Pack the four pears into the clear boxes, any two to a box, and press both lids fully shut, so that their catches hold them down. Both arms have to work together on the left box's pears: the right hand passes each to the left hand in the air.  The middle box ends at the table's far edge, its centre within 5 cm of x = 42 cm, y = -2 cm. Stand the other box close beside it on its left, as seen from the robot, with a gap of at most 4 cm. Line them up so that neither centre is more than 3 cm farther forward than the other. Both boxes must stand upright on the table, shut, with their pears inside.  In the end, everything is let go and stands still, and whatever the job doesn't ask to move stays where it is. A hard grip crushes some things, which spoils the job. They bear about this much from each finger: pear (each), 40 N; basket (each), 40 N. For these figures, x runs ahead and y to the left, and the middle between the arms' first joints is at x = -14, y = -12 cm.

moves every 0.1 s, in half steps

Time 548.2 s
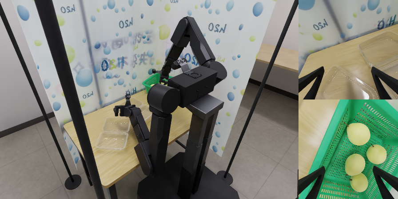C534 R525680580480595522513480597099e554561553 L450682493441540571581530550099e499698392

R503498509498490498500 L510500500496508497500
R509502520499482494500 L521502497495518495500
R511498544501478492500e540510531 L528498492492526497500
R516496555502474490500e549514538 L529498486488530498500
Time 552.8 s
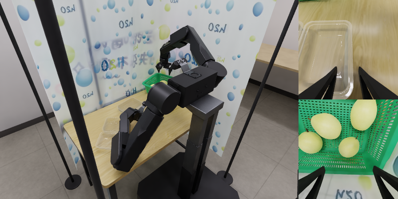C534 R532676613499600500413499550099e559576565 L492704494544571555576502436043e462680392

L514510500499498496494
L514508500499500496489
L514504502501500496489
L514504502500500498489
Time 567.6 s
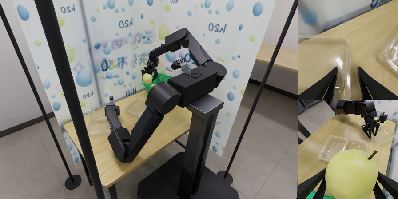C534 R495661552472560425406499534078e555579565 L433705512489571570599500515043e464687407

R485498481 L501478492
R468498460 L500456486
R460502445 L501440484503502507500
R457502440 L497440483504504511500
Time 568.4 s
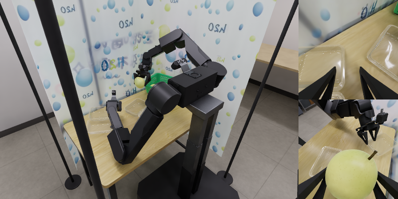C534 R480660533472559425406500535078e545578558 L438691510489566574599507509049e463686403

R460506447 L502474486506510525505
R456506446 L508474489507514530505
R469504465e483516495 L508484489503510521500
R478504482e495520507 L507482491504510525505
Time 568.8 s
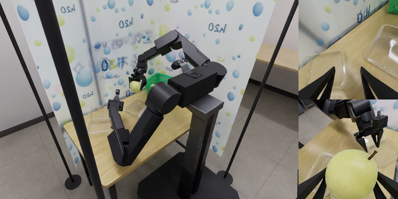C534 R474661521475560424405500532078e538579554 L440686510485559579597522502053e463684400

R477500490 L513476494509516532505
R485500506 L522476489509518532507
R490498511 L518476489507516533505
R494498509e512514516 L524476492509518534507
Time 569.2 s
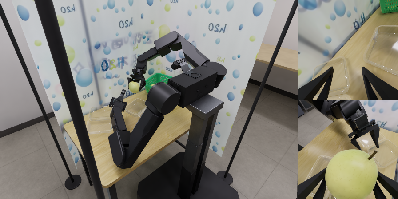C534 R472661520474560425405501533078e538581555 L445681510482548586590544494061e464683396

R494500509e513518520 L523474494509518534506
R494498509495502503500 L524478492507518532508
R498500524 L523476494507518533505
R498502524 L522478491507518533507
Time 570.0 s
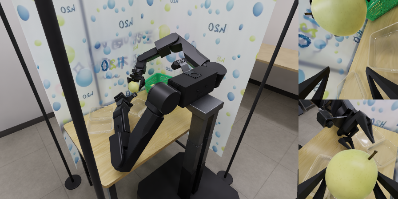C534 R471661521473560424406500533078e540584557 L456671510489525596557581486077e463679390

R498496500 L525478494507518532506
L525478494509518534507
L523480494509518534505
L527482494507518532507
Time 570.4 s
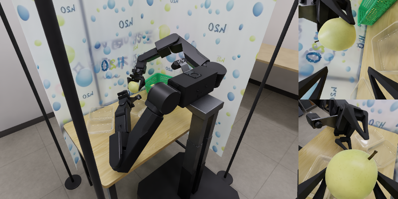C534 R471661521473559424406500533078e540585558 L461665510496514599535593488085e461677388

L525480494507518532505
L523480494507518530507
L517484495506514527506
L513488496503510521500
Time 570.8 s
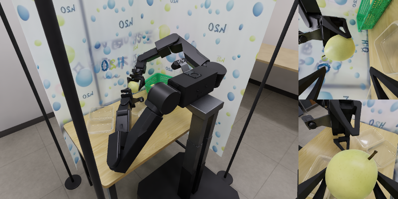C534 R471661521473559424406500533078e540585558 L466662509505508600517598491092e459674386

Re507508509 L511488498503508519500
Re507508509 L507488497503508519500
L504488499503508517500
R500504500 L502486500503506517500
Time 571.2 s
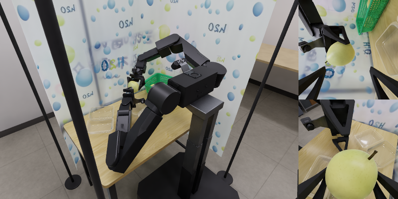C534 R471660521473559424406499533078e541586559 L469660509510506599507600494092e458673386

R502504498 L500486500502506514500
R500504498 L500486498504506515500
R502504498 L496490499502502512500
L494496499499500506500
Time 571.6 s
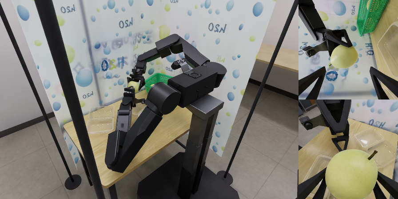C534 R471661521473559424406500533078e541586559 L471659509513504599502600496092e457672386

L494496499
L492496499499500506500
L492496499499500506500
L492496499499500506500
L494496501
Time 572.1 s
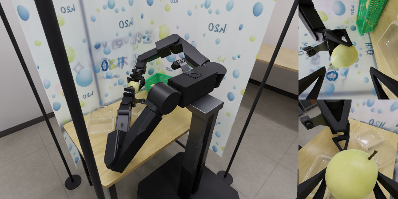C534 R471661521473559424406500533078e541586559 L470658509513504599500600496092e457671386

L496498501
hold
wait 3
L500496522500498500505
L505494545500500500505
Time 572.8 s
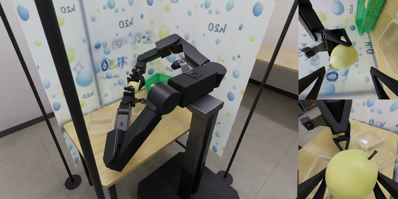C534 R471661521473559424406500533078e541586559 L470658511513506599498600495095e455671389

L510486566
L510494575
L508500562
L507502548
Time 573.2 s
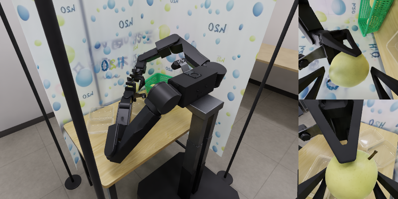C534 R471661521473559424406500533078e541586559 L471656523514504599498600496096e453676402

L505506531
L506504525
L506502515499498496494
L505500509501498496494
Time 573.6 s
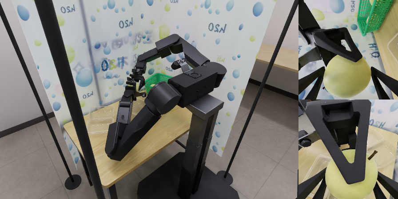C534 R471661521473559424406500533078e541586559 L471657526512506599498600495092e453677406

L507496505503502496489
L509498506501502496489
L507500505501500496489
L507500505503502496489
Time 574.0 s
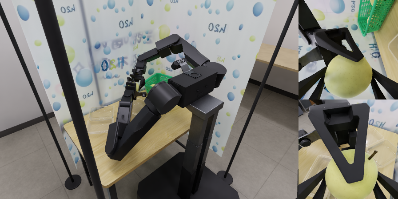C534 R471661521473559424406500533078e541586559 L471657526513505599498600495083e453677406

L507500505501502496494
L504502503500500498494
R499500496500500500516 L504500503500500498494
R497500495500500500516 L504502501500500498504
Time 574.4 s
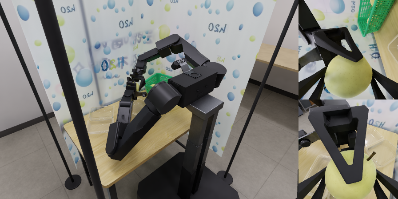C534 R471661522473559424406500534087e541586560 L472657527513506599499600495083e453678407

R498500498502500500511
hold
L498496498
L498496498
R509488520 L498498498
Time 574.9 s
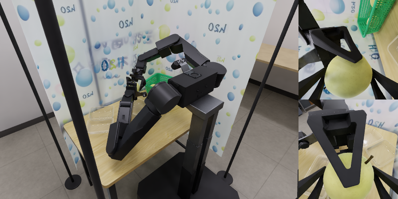C534 R471661521473559424406500534092e542586560 L472658527513505599499600495083e453678407

R518472539 L498498498
R524472565504498501500 L493502483
R527472583510496504500 L487508468498498498500
R517476572509500506500 L481516467496496497500
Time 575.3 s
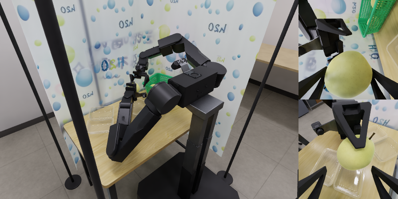C534 R478658530478561423404502529093e546585563 L471658524513505599501600495083e454678404

R522488562509498506500 L477516468497492495500
R537502563512490504500 L475512468497490491500
R536504565508492503500 L473514463495490491500
R537512563508492503500e524502514 L467514466494486489500
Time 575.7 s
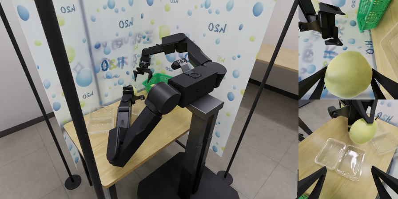C534 R485657541483566426402497520093e553586566 L466661518506506600509599493083e457677396

R542526557508490501500e517500509 L464510472496484485500
R549528558512488498500 L464510474496484485500
R551522559510488500500 L463514476494484485500
R549520558510488500500 L461514476492482485500
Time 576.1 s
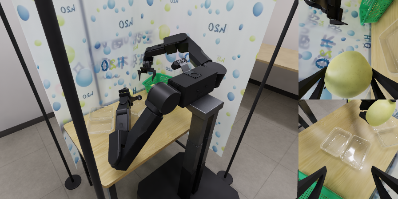C534 R493662553489571430401495510093e556586568 L459663513495509599522597493083e460677391

R550522555512488498500e512484500 L459516475493482483500
R552524555512488498500e509480497 L462514474495484483500
R557520562517486497500 L459518475492482485500
R553514563514488500500 L457520475492482485500
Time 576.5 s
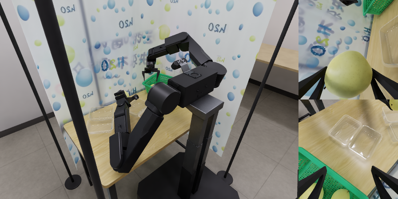C534 R503667563497576435400495499093e557585568 L452666509484513598536593493083e463678387

R553516563512488500500 L457518475495484483500
R555516561512488500500 L457520475493482483500
R551514561512488500500e509486497 L457520477493482483500
R553514561514486500500e505484495 L455518475493482483500
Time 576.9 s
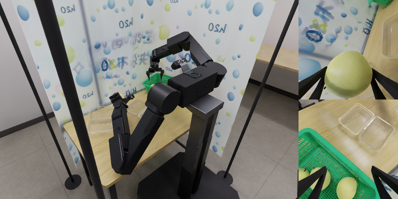C534 R512672574503580440401495488093e560585569 L445668504474520595549587495083e465678385

R554514565519484497500 L454522472493480481500
R542508553514486498500 L461518478495482483500
R542508553516484501500 L455520475493480481500
R545510558522478501500 L448522469492478476500
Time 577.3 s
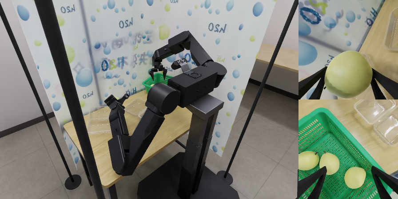C534 R520676584512586451404497473093e561584569 L437671499464528589561579499083e466678383

R546508556522476500500e503480494 L441524466492474474500
R545506548522472500500e500478490 L441526466492472472500
R539504545523474496500 L441526466492474472500
R531502533518476499500 L443524467494474475500
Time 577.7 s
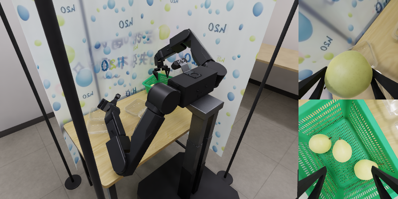C534 R528678593519592467411503455093e562581569 L426677492455542579575566508083e467678382

R524502526514482500500 L441524466494472475500
R518498515508488499500 L442522469494474473500
R514496514506496499500 L442526472496476475500
R511494510 L441522476497476479500
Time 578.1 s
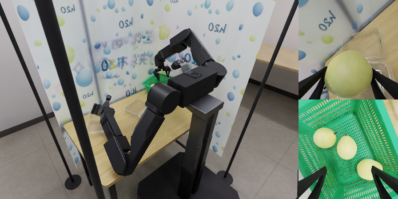C534 R530679595522594473414505449093e562581569 L416682485451555568584552519083e467678383

R507494509 L456518483499482484500
R507494507 L467516491500488488500
R507494509e497490495 L473516494502490490500
R505494507e497490493 L473514494502492490500
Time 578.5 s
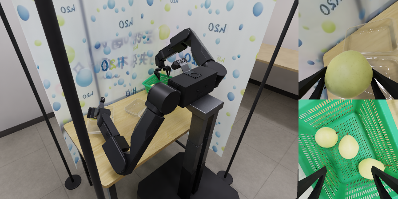C534 R531679596522594474414506449093e562580568 L410687481450560562586545526083e466678383

R500496502 L479512495502492490500
R494498497 L480508497499494494500
R496498499 L486502502
L488500502503496496500
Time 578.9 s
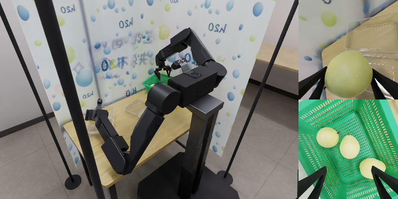C534 R532679596522594474414506449093e562580568 L407690479450563559586541529083e466679384

L486502500503496496500
L486504502503496496500
L486504502501496494500
L489500502
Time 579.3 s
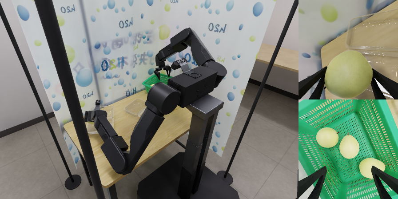C534 R532678596522594474414506450093e562580568 L406691478451566557587539531083e466679384

L493494507
L495494505
L495494505
L495494507
L495494505
L497494506
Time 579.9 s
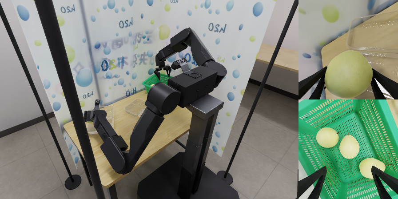C534 R532678596522594474414506450093e562580568 L405691479450565557587538531083e466679385

L501498504
hold
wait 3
R500514498494494499500 L501514496505494497500
R503528496488486500500 L501530492510488489500
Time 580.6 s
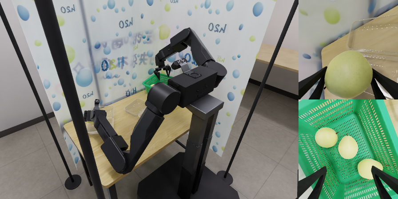C534 R530678596521594472416503446093e562581568 L404690480450563559586536535083e467680386

R509552495488484498500 L504552485508486485500
R518576491485486494500 L507566479506486485500
R524586479487488494500e472560510 L507564481502490488500
R523584481492494497500e473552506 L506554487499494492500
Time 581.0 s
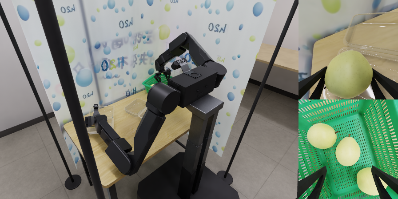C534 R532690594525591468422499438093e559588570 L405700478451563560586526543083e472684386

R519554483495496495500 L502532488
R521556481 L504526490
R524564477 L505522493
R529564472497500495500 L507522491
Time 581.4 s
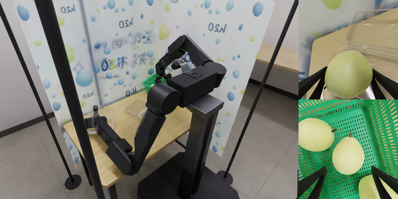C534 R534698592525592469422499437093e556593571 L404702478450563560586526544083e473685387

R531558471495500493500 L507520491
R524542477495500495500e490526500 L507518491
R521532483495500495500e488520498 L507516493
R516524488497500495494 L507516493496500499514
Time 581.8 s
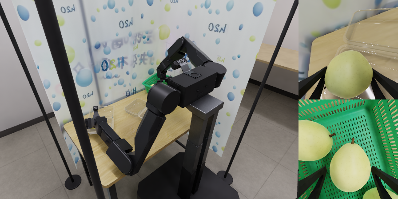C534 R536703590526591468422500437092e555596571 L404702478450563559586526545085e473685387

R508520487496500497494 L507516493496500499508
R510516489496500497489 L507512493
R510516489496500497489 L505510495
R510516489496500497489 L502506498
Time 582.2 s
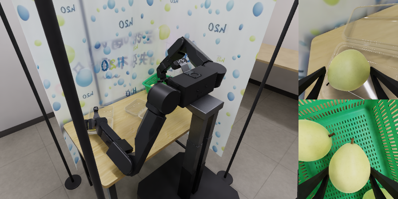C534 R536703590526591468422500437076e555596571 L405703477450564559586526544092e473685386

R510516489496500497489
R510516489496500497489
R509514491496500497494
R509514491498500498494
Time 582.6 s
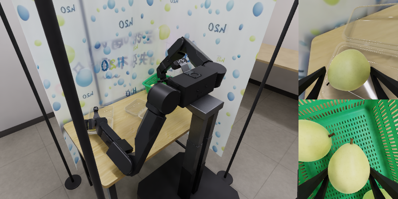C534 R536704590526591467422500437075e555596571 L405703477450564558586526544092e474685386

R502494498498500498494 L509484491
R497472506496500497504 L515466484
R484438512496504497500 L521432483
R470412522500506500500 L515410482503504507500
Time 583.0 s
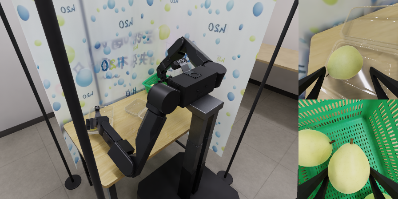C534 R537700587529587461421499438075e555594570 L410698475452566558587524544092e475684384

R456382521502514502500 L517402495506514513500
R451370515500522502500 L520412501504518515500
R458390499496522501500e491432470 L526438512503522517500
R459412487494522499500e484446471 L531454521505528517500
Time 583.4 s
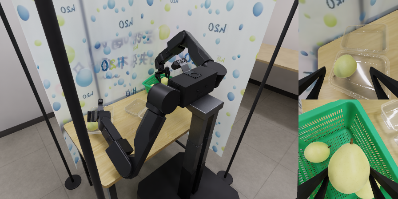C534 R530681586524584451412498452075e555584567 L415685477455559567589530534092e473681380

R473434492499514496500 L524472514502522512500
R462448482494522499500 L526470516504524513500
R454450468488530496500 L539466524505532517500
R443460461488528496500 L544466527503534519500
